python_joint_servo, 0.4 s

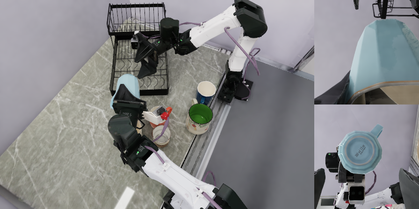R joints 21 91 50 39 -43 91, 336 -18 282, 42 91 -1, -2 -1 -100, 87. L joints -13 62 38 23 56 90, 307 111 322, 35 -94 -1, -2 1 -100, 14. Camera 32 390 862, 25 -44 -86, -88 -47 -1
right.servo_j([0.367, 1.585, 0.875, 0.680, -0.756, 1.581])
right.gripper.move(0.087)
left.servo_j([-0.226, 1.087, 0.670, 0.399, 0.970, 1.567])
left.gripper.move(0.014)

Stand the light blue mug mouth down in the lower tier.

left.servo_j([-0.226, 1.081, 0.670, 0.389, 0.965, 1.561])
left.gripper.move(0.000)
